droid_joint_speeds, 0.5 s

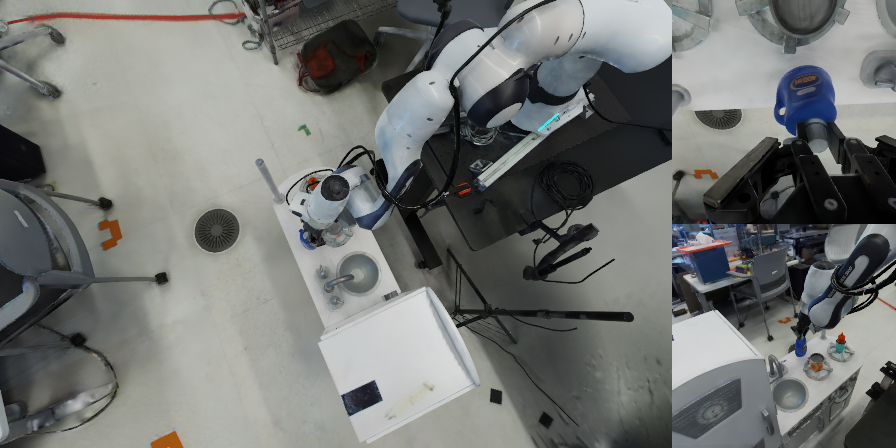R joints 2 77 2 -76 -12 170 12, 737 61 157, 29 2 -96, -1 100 2, 24. Camera 742 315 1256, -9 -22 -97, -93 38 0

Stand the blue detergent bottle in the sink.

[0.24, -0.11, -0.09, -0.25, 0.05, 0.12, 0.17, 1.00]
